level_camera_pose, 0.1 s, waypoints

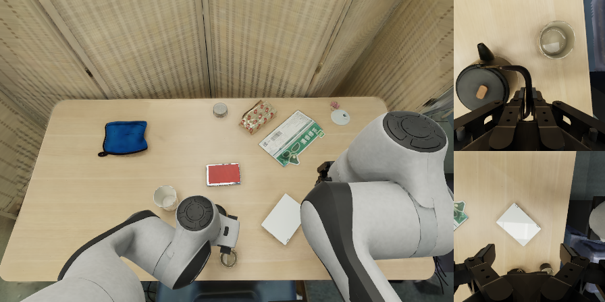R 221 594 141, 0 100 -4, 7 -4 -100, 85. L -63 810 96, 0 100 -1, -22 -1 -98, 7. Camera 895, -1 90 43, 100 1 0
R555649285500600496507496400085 L484703274500600499478499402007

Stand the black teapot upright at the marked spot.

L485703275500600500478500402000
